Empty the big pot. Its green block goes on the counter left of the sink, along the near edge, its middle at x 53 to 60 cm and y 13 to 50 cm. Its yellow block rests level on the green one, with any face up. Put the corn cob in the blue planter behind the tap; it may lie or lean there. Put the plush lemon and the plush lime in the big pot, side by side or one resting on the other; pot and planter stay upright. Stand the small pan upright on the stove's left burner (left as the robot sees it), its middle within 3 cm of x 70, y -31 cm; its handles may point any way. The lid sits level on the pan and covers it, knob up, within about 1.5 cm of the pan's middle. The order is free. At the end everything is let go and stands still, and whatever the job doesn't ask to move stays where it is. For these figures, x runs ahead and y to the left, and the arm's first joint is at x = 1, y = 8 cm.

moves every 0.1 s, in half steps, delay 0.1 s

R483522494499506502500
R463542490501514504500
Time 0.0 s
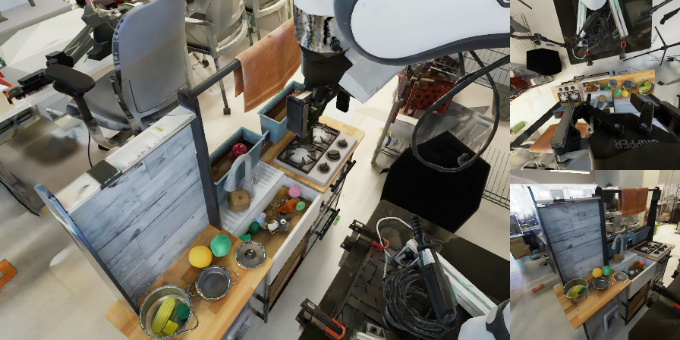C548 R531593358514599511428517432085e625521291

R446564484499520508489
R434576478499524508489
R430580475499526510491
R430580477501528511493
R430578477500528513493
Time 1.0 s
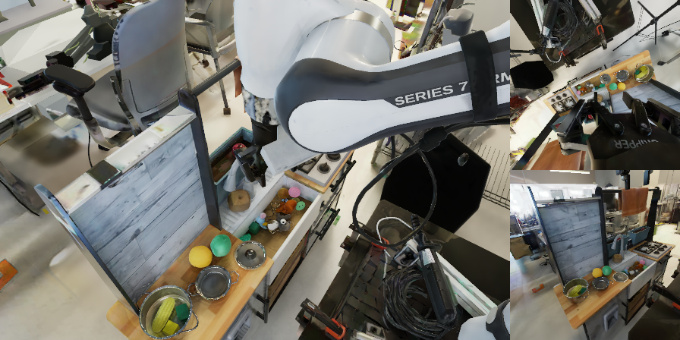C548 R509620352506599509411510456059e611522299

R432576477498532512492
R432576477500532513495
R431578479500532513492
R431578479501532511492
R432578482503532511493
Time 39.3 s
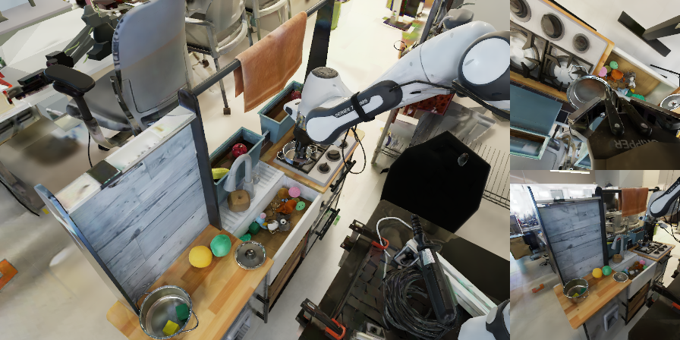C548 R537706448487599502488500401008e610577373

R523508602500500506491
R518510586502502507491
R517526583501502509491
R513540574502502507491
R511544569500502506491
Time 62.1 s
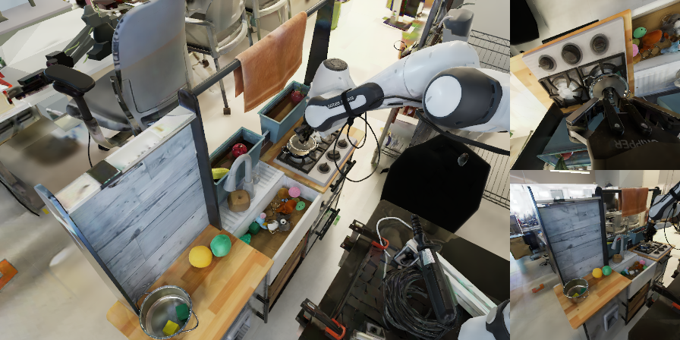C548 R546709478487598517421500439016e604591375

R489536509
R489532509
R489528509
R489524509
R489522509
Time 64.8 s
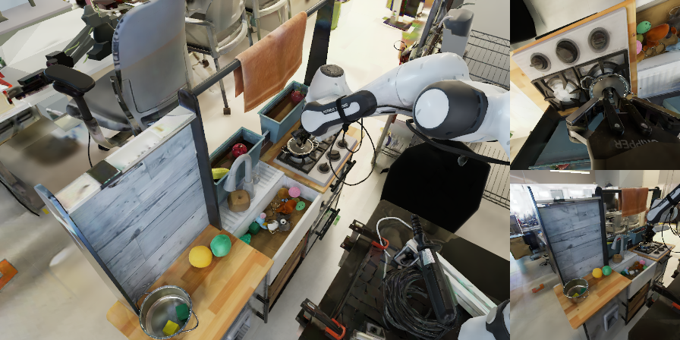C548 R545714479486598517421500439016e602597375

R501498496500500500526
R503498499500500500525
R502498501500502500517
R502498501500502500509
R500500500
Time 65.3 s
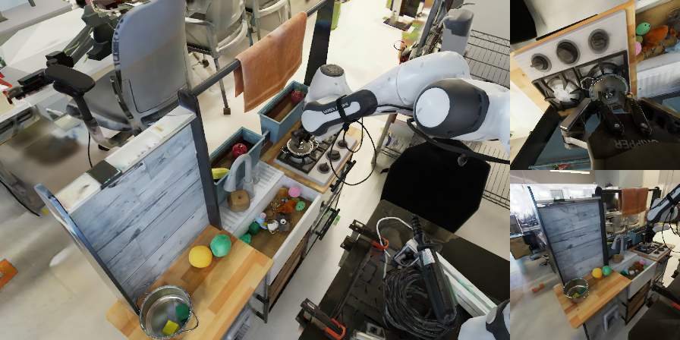C548 R545714479487598517421500439041e602596375

hold
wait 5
R501476496
R503454491
R514428471
R526412452
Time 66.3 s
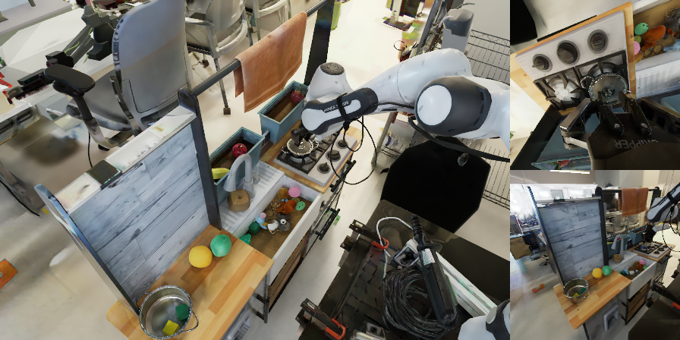C548 R545711478487598517420500440042e602593375

R534406423
R538406399500496500500
R510432387501494498500
R482458382499492497500
R457480387499490496500
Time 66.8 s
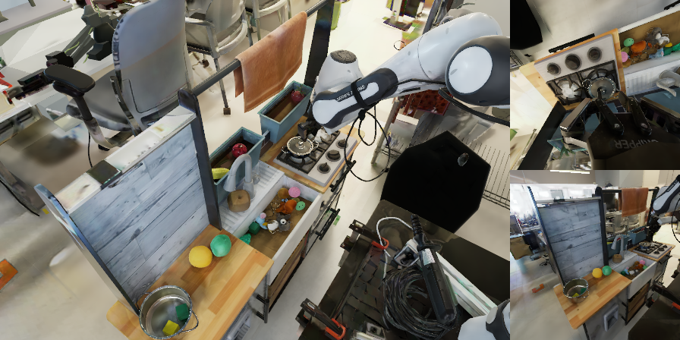C548 R548697468487598517421500439042e606573371

R457492419501492496500
R454496430503490497500
R454498436506490496500
R449498432508488496500
R456496448508490496500
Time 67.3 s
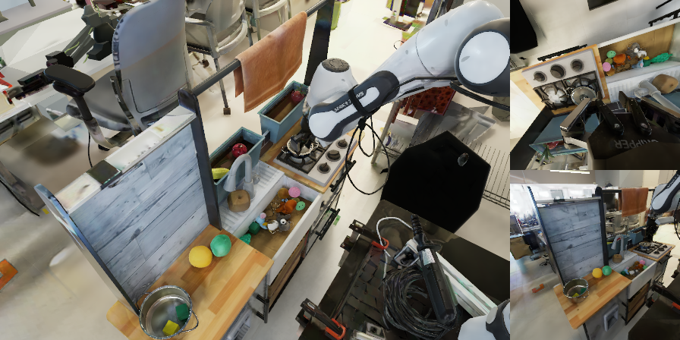C548 R540696451488598514423500436042e602564366

R453494444506490496500
R449492443506490496500
R443492437508488496500
R451494450508490496500
R449494445508488496500
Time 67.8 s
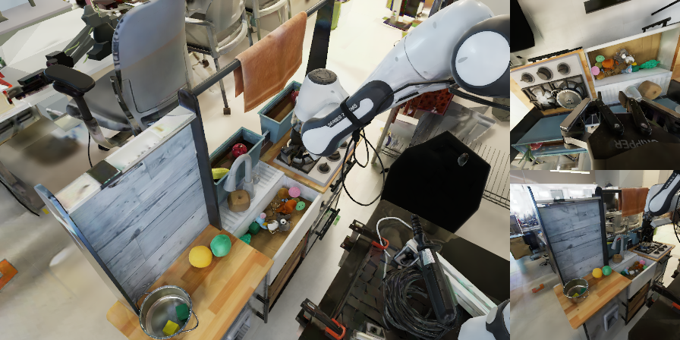C548 R532697439490598514425502433042e597561361

R447494443506488496500
R441494436506488496500
R449494450505488497500
R446494446507488498500
R445496444507488498500
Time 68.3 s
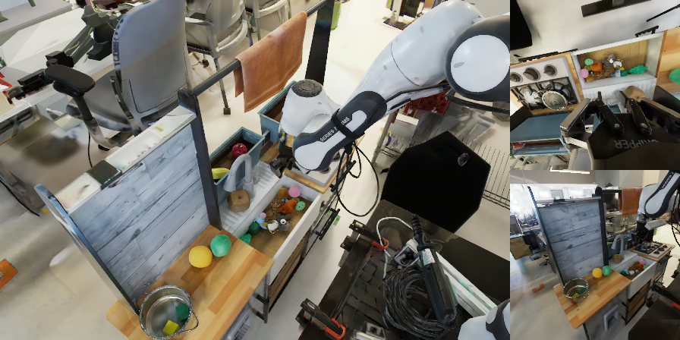C548 R523697426492599514429504430042e590558356

R439498436508488496500
R447496449507488498500
R444496446507488498500
R443494443505488497500
R437496437505486497500
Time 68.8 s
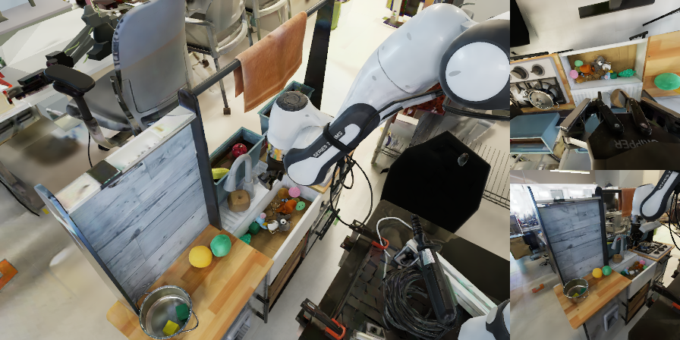C548 R515698416493599514431506428042e585556352

R447496449505488497500
R446496446505488497495
R445498444506488496495
R439498436506488496495
R448498447506488496500
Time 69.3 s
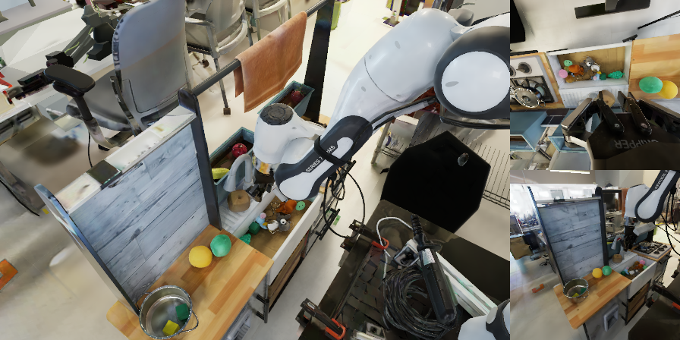C548 R506698404494599515435507425037e580555348

R447496443504484493500
R445496442505482491500
R439496436503478491500
R447496449503482492500
R442498447503480492500
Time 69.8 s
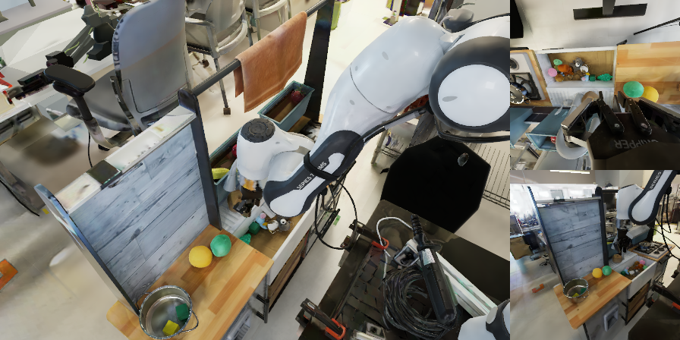C548 R498699392496599514441509420036e575555343

R436498445503478492500
R426498438503476491500
R434500451503480492500
R428502449503478492500
R425508446503478492500
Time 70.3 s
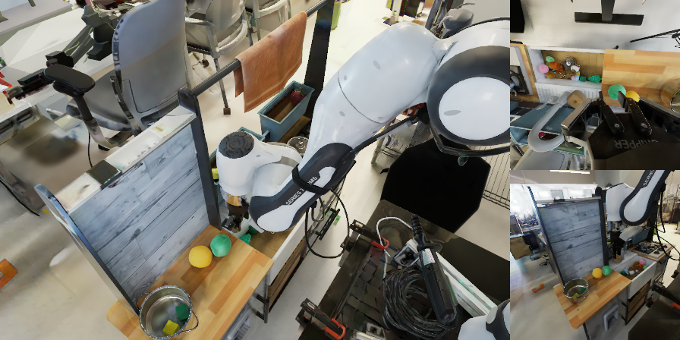C548 R491698380500599514449512415036e571555338

R419510438501476492500
R428514451502478494500
R425516448502478494500
R423516447500476494500
R415516438501474492500
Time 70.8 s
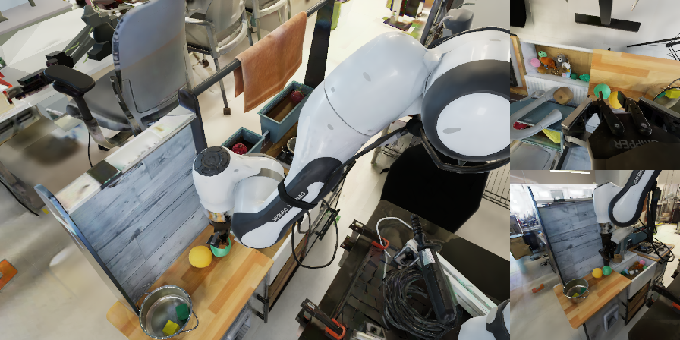C548 R483697368503599514457514411036e567557334

R425514452500476494500
R422516449500476494500
R421516446500474494500
R415516438501472492500
R426516450500476494500
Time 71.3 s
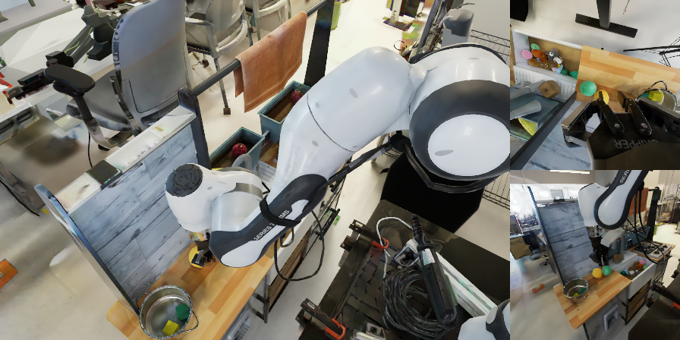C548 R475698357507599513467515407036e562560331

R423516447500476494500
R420518444500474494500
R413518438498472493500
R424516450498476493500
R425520448498476493500
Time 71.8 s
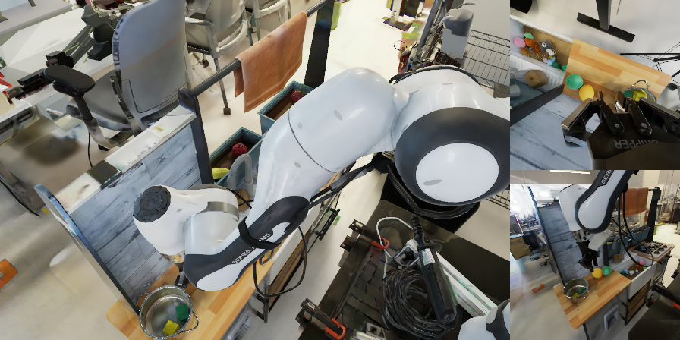C548 R466698345510599514478516404036e556565326

R428522451498476493500
R427522453498478493500
R430522456497478495500
R438520465497482495500
R447526474499486497500
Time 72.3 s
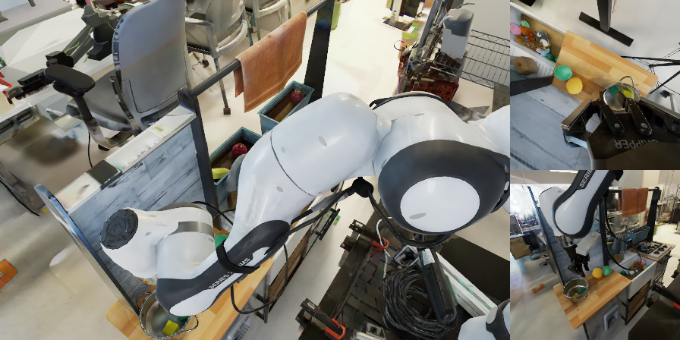C548 R458699335513598515488516402036e551572322

R455530483498488499500
R459532489498490499500
R465532493498492499500
R466530493498492499500
R467528491498492499500
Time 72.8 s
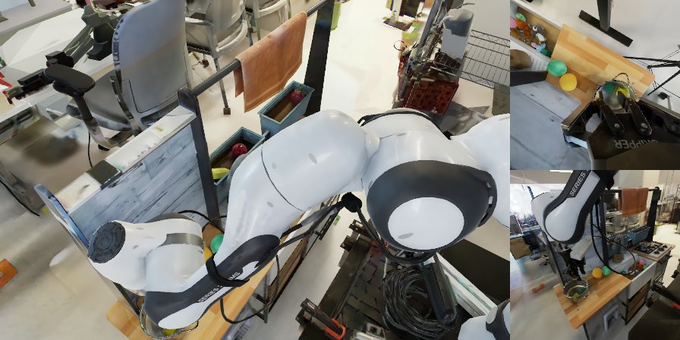C548 R455702332514598515491516402036e548577320

R467528491498492499500
R469524492500492500500
R470518494500492500500
R473514498500492500500
R476512503500492500500
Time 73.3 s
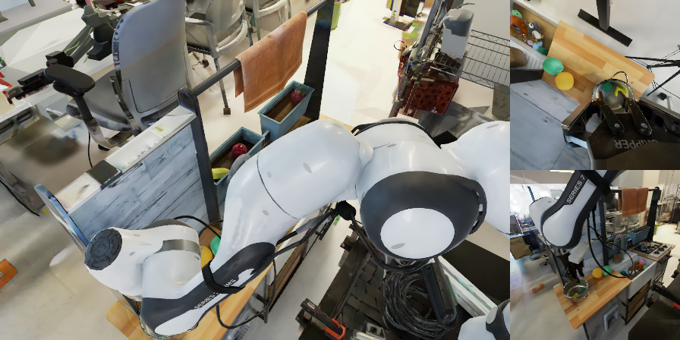C548 R453705330514598514492516402036e547580319

R478510503499494502500
R478512503499494502500
R478510503
R478504503
R482498504
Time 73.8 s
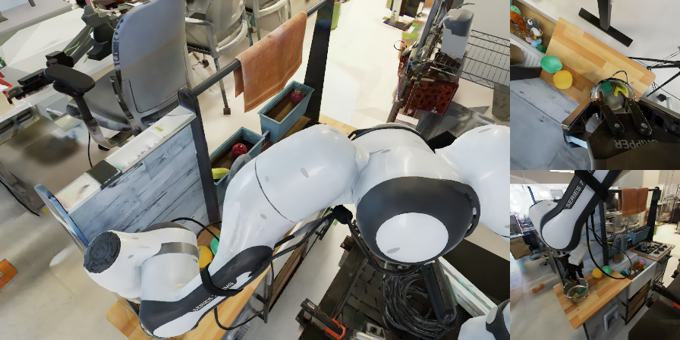C548 R452707330514598514494515401036e547582319

R488494504
R494492504
R499494502
R504496501
R504498499
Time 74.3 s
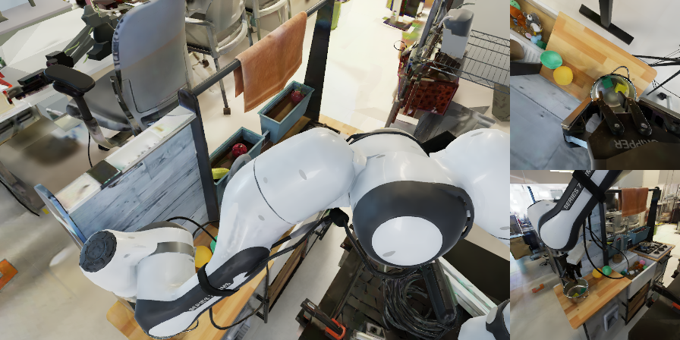C548 R450706330513598515495515401036e546584319

R506500500
R504500499
R505500497
R505500497
R505500497
R504500499
R504500499
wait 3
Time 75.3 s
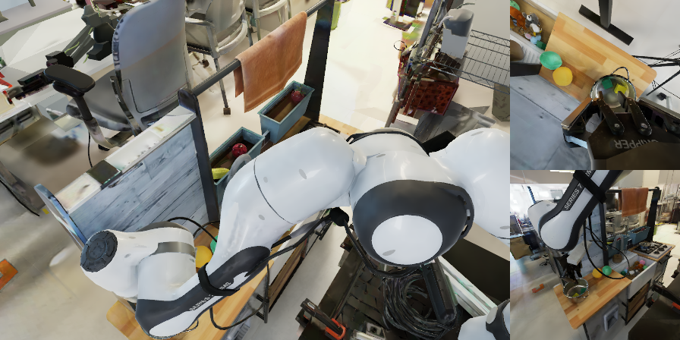C548 R450707330513598514495515401036e546584319

R500496500
R500496500
R502500501497490501500
R502506501493482502500
R501510503488472504500
R503516503485468506500
R503514503487470506500
R503516503485468506500
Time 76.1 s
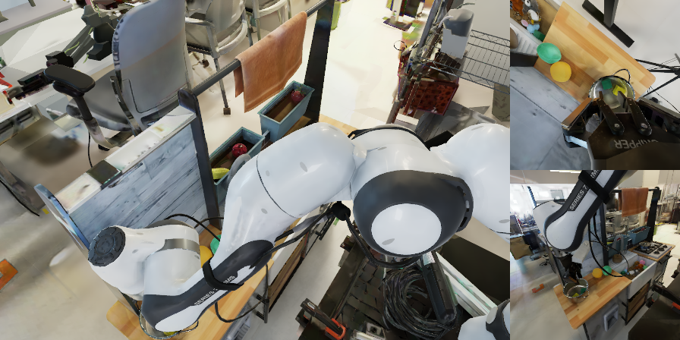C548 R451708330511599511507510401036e547583322

R502516501485466506500
R501514498488468504500
R498516499488470504500
R499518497487470506500
R496522499490478505500
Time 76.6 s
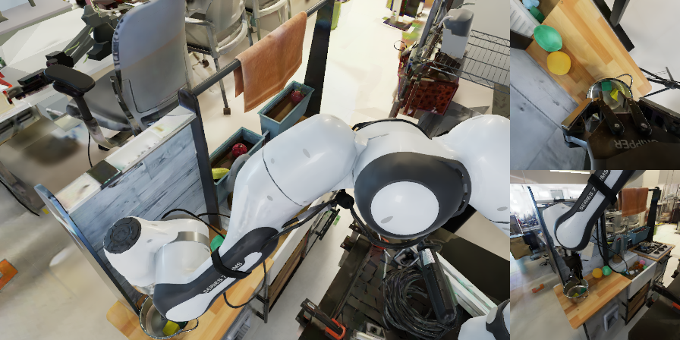C548 R452710331507600504528502404036e549583327

R496526499492486506500
R494524500494492504500
R491528497497496503500
R491530497
R488530498
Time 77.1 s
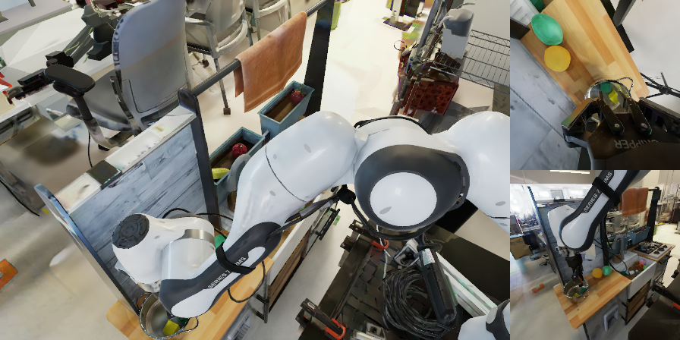C548 R453712331506600502534500406036e550584329

R487532500
R485534501
R484534503
R484534505
R483536507
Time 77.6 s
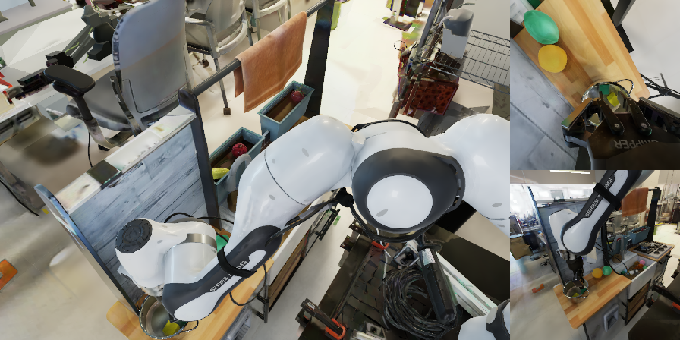C548 R454715330507600501535499406036e549585329

R480532508
R480534510
R481534513
R481534513
R481534513
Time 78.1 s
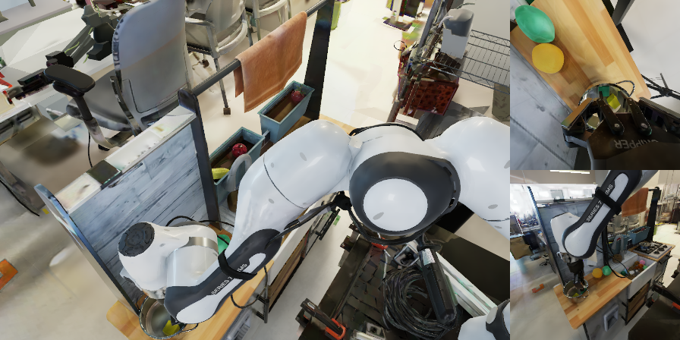C548 R454718329507600501535498406036e549587329

R481536513
R481534513
R482530511
R482526511
R481522513
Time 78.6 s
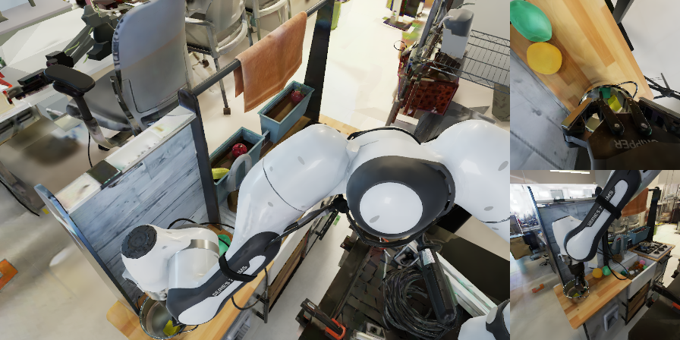C548 R455721329507600500535498406036e549589330

R481518513
R481518513
R482516511
R485512506
R489506501
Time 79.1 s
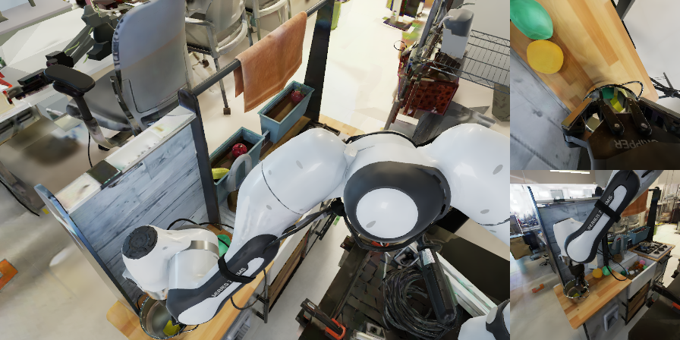C548 R453723331506600501535499406036e548591329

R494500500
hold
R502496501
R504496499
R506498500
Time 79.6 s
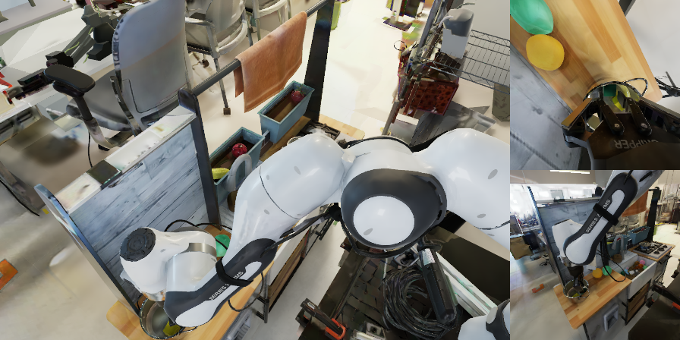C548 R451724331505600502535500406036e548593328

R507498498
R507498498
R507498498
R507498498
R507498498
R507498498
R507498498
R505498497
R504496499
R503496499
R503496499
R503494499
R501498498
R498502499
R498506499
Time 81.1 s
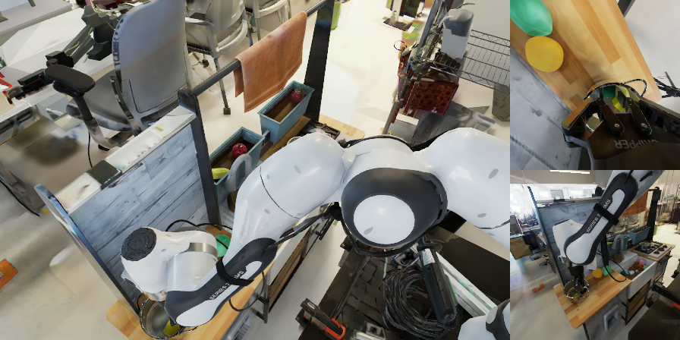C548 R452724331505600502534500406036e548593328

R498510499
R496516499
R496520499
R494526498
R494530498
R492528497
R490524499
R487518500
R485516501
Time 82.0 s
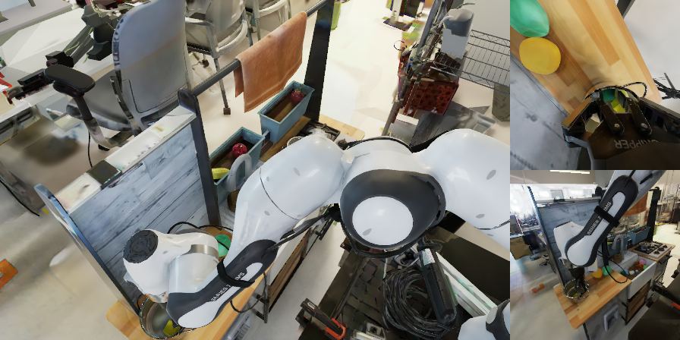C548 R454726330506600501535499406036e548594328

R483514501
R485512501
R489508501
R493504502
R495500503
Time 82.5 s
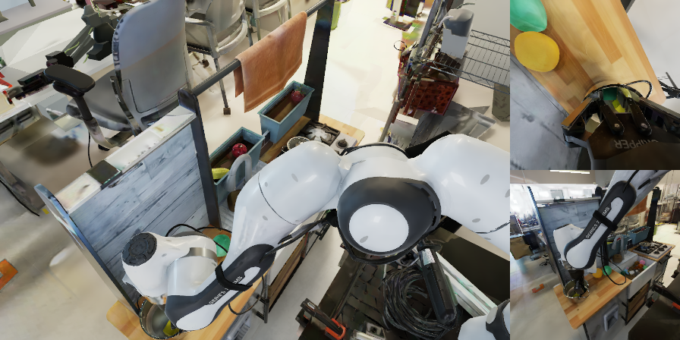C548 R452728330505600501535499406036e547596328

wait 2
R504498499
R504498499
R504498499
R505498497
R505498497
R504498499
R505498497
R505498497
R505498497
R504498499
R504498499
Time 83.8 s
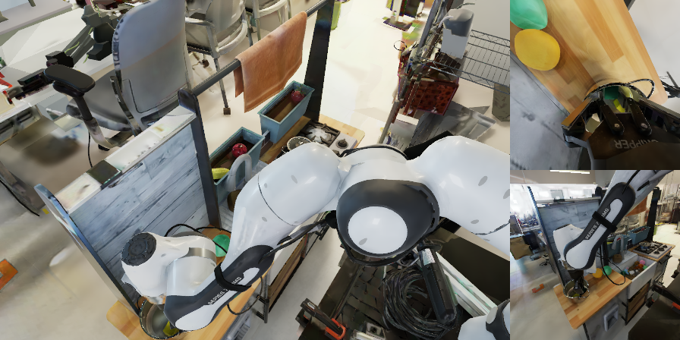C548 R451728331505600502535500406036e547597327

hold
hold
R502496501
R499496502
R499496502
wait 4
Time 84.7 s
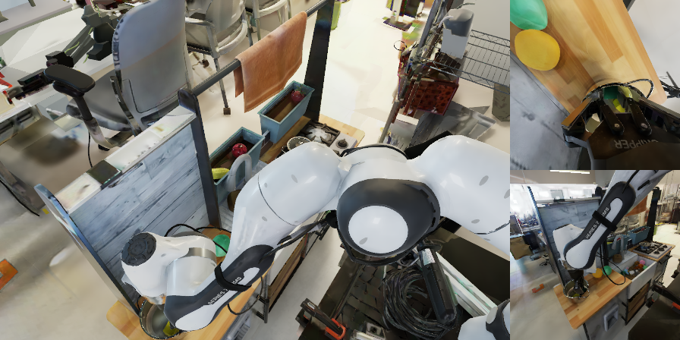C548 R451728331505600502535500406036e547597327

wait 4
R500500500500500500463
R500500500500500500463
R500500500500500500466
R501500498500500500471
R500500500500500500471
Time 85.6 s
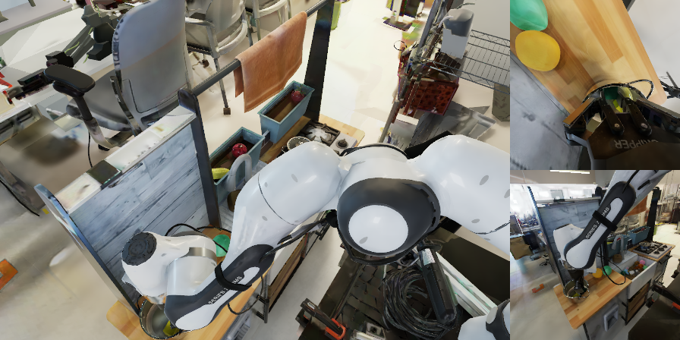C548 R452728331505600502535500406029e547596328

R500500500500500500471
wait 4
R504482499
R507464498
R508444501
R508428503
R506412502
R506400500
R526384498
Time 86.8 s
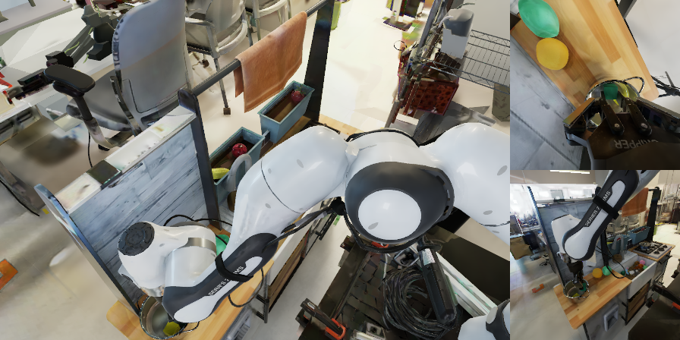C548 R451718332504600502535501406029e549588329

R547372499
R574416499
R594466502
R599510499
R590544496
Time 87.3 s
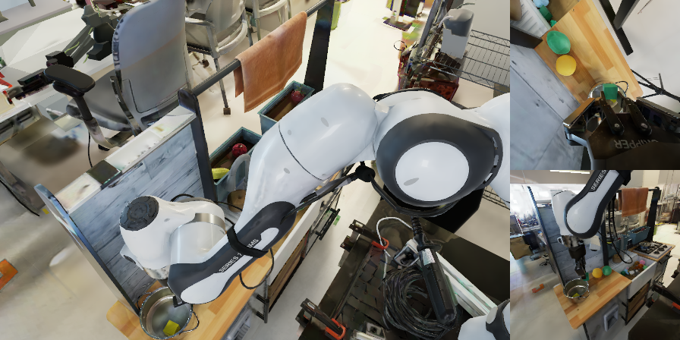C548 R461703334506600502535500406029e555572331

R577562498
R565566502
R547566503
R529562501
R513556500
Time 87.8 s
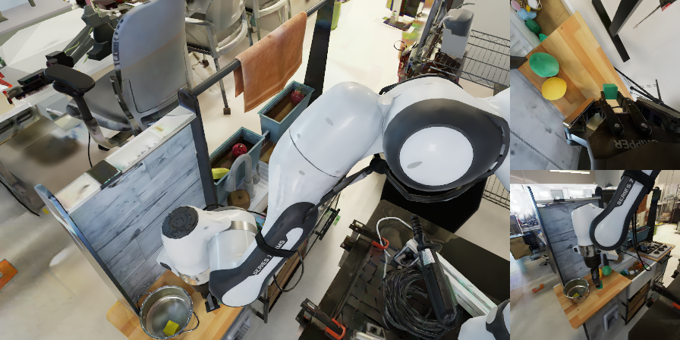C548 R476715334507600500534498406029e557571334

R499554497
R487550496
R480546496
R476540496
R472536497505498504490
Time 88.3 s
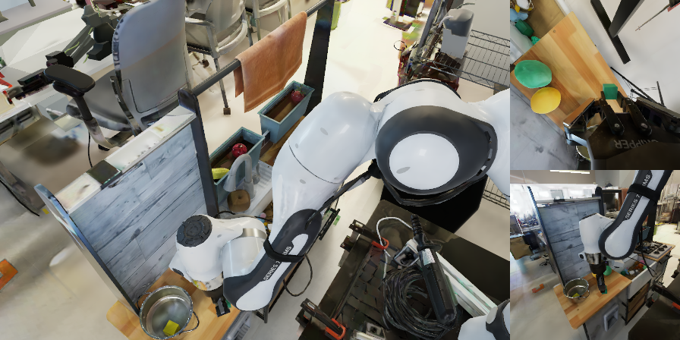C548 R479722334507600499534497406029e557573335

R469528498505498504490
R466528499505498504490
R466530501504500506490
R466534501504500506490
R468532502504500506490
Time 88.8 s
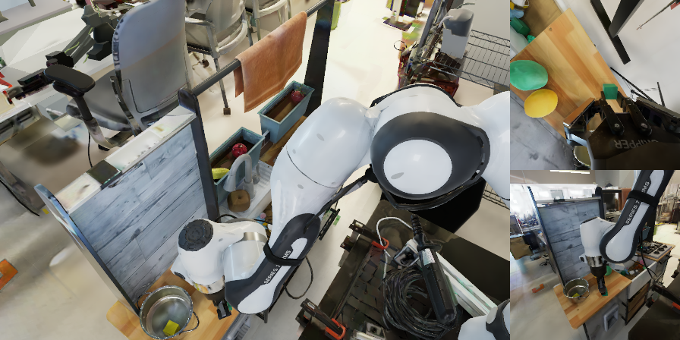C548 R480724334507600499534497406029e556575335

R468526502505498504490
R468520500505498504490
R466516499505498504490
R468516500505498504490
R468516500505498504490
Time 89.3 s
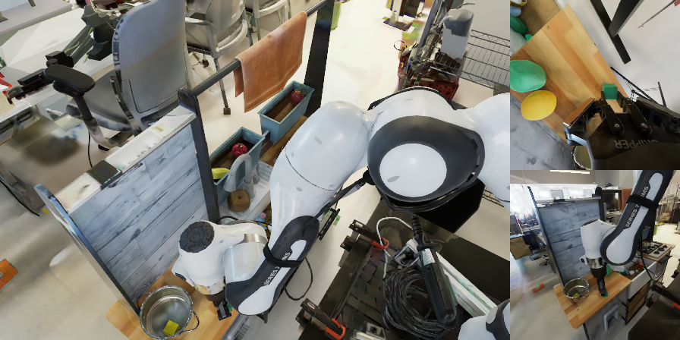C548 R479726334507600499534497406029e555577335

R472514501
R479510501
R486506504
R494500504
R501498504
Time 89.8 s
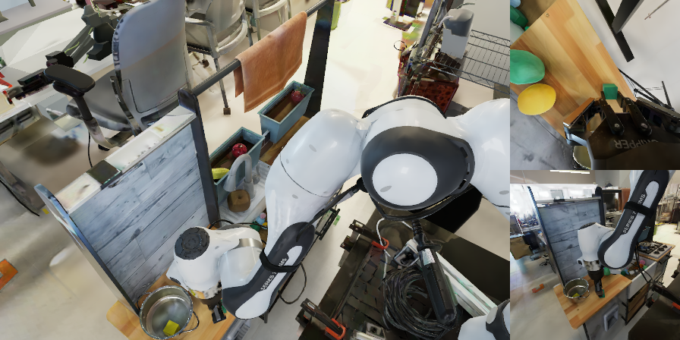C548 R475728334505600501535500406029e554580335

R503498503
R506498502
R506498500
R506498500
R506498500
R506498500
R506498500
R506498500
R506498500
R504498499
R504498499500500500525
R504498499500500500525
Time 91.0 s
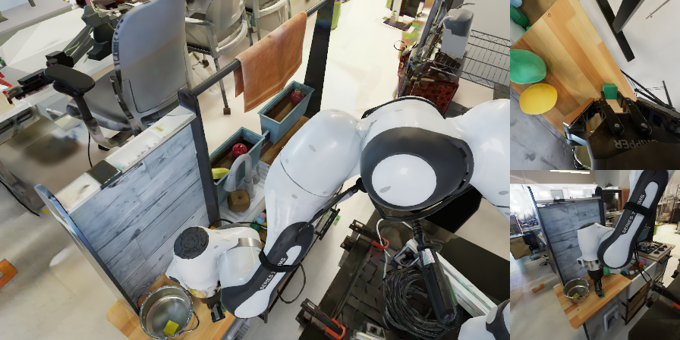C548 R475728334505600502535500406029e554580335

R504498499500500500525
R501496498500500500518
R499496497499500502510
R498496499
R498496499
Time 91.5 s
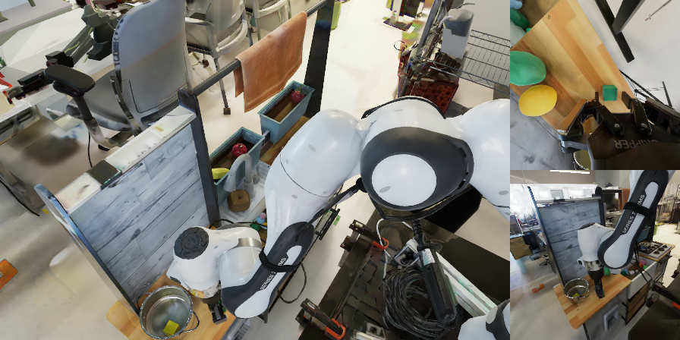C548 R476729334506600502535500406054e554580335

R498496499
R499496497
R499496497
R497496497
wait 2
R503476499
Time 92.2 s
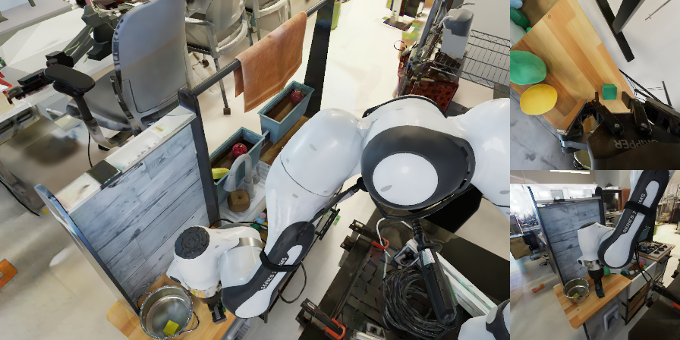C548 R476728334505600502535500406054e554579335

R508452496
R509420497
R510396495
R497398491494512498500
R484410484491522497500
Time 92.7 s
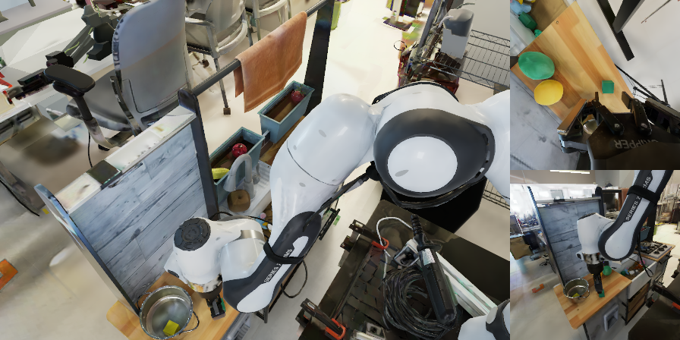C548 R475716334502600502534501406054e557572335

R470438475485536495493
R459464470480544496493
R449484469478548497491
R437496469477552499500
R428502470475552498500
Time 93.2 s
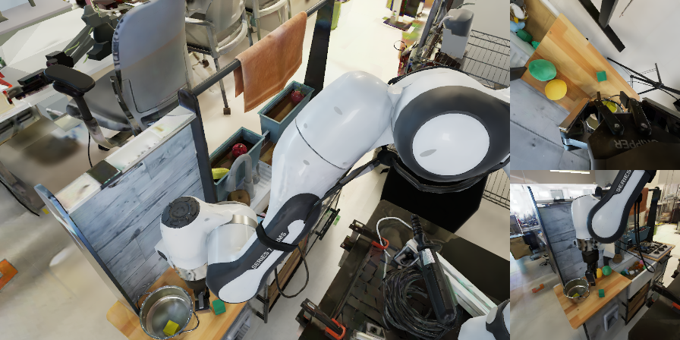C548 R470707331502600495513494401044e559567335

R422506468473552498500
R420510467472552495500
R422512468473550493500
R435514474477538494500
R440514476478534495500
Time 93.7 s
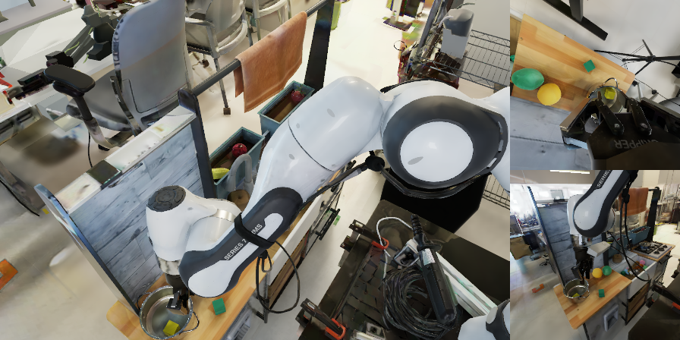C548 R460705328498599483482483403043e557572335

R447514476478532495500
R451514475481530494500
R457512477483524494500
R461514477485520495500
R463516477487516496500
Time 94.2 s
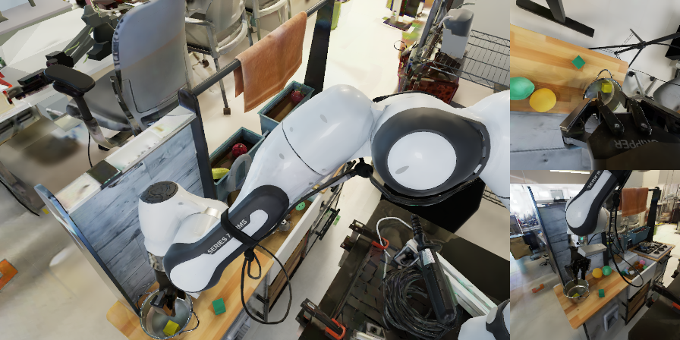C548 R454705326496597476466476409043e555577336

R465518478487512496500
R465518480487512496500
R468516481489510496500
R474516483491506497500
R478514484491504497500
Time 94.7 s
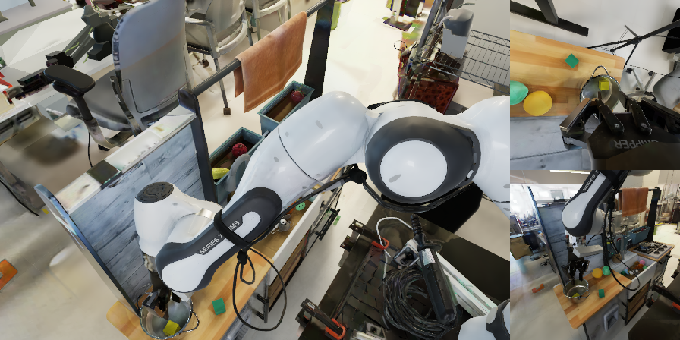C548 R450706325495596474459474412043e554580335

R482512484491502497500
R484512486491502497500
R485510487492502497500
R484508491494502500500
R482504496
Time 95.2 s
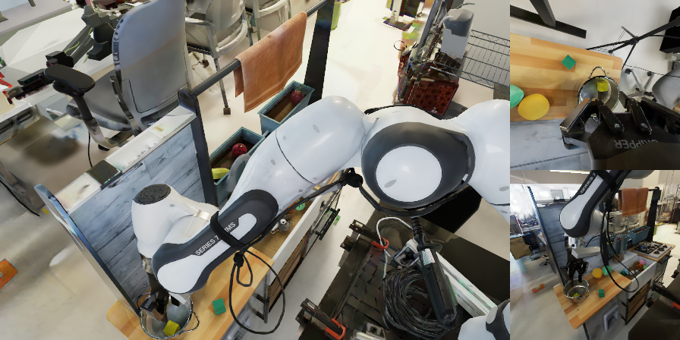C548 R450707323496596472458473414043e553582335

R487498502
R492496506
R496494505
R501496503
R504498501
